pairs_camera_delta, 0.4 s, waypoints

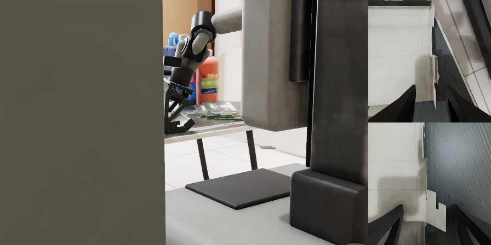R -47 -17 1354, -35 93 11, -22 -19 96, 59. L -77 -24 1184, 35 92 16, 19 10 -98, 34. Camera 247, 0 -98 -18

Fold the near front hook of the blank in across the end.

R: position x=+2 y=+1 z=+0 rotation rx=-0.2 ry=+0.0 rz=-0.4 grip=+1 | L: position x=-28 y=+14 z=-7 rotation rx=+1.2 ry=-0.3 rz=-10.8 grip=+1
